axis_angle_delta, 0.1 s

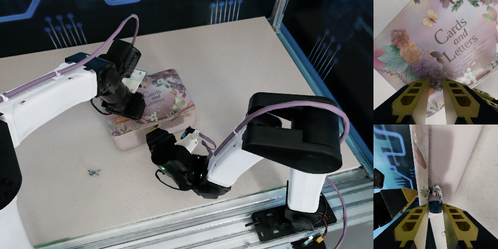R 277 -4 63, 88 32 -36, -32 -17 -93, 23. L 353 39 98, 27 -15 -95, -50 -87 0, 22. Camera -103 -8 702, 53 -13 -84, -23 -97 0

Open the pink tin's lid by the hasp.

right position: 0.0 -1.3 0.5; rotation: -0.40 0.18 0.90 0.4; gripper: 0.0
left position: -0.3 0.2 -0.6; rotation: 0.80 0.60 -0.05 1.2; gripper: 2.2
